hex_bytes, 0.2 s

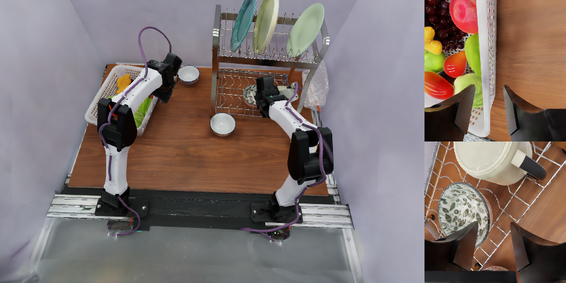R 249 787 593, 40 69 61, 43 45 -79, 49. L -231 786 623, -34 84 43, 87 45 -20, 42. Camera 916, 2 89 46, 100 -2 0

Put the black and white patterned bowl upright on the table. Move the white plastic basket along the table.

8017FC8077FA7FE80A6F47F87FF806800800800855
